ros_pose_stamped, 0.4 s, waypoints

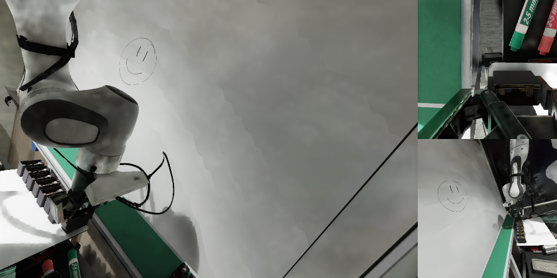R 340 -119 84, -1 -2 -100, -100 -1 1, 50. Camera 92 -425 511, 91 34 -23, 41 -79 45
pose: {position: {x: 0.3395, y: -0.1186, z: 0.0841}, orientation: {x: 0.711, y: -0.703, z: 0.004, w: 0.011}}
gripper: {position: 0.0504}

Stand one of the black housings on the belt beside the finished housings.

pose: {position: {x: 0.3925, y: -0.2440, z: 0.0963}, orientation: {x: 0.695, y: -0.718, z: 0.031, w: 0.036}}
gripper: {position: 0.0109}
